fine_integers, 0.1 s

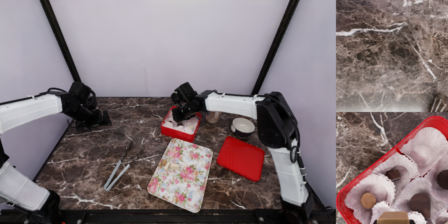R 431 -36 103, 50 33 -80, 46 -88 -8, 24. L 347 322 123, 39 -19 -90, 13 -96 26, 95. Camera -171 11 658, 76 0 -65, 0 -100 0
43109,-3553,10289,-27153,-6318,-8622,2410,34709,32220,12343,28472,2652,5515,9540

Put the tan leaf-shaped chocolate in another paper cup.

50571,-2792,10825,-25738,-7446,-9141,1300,34724,32224,12366,28466,2648,5526,9540
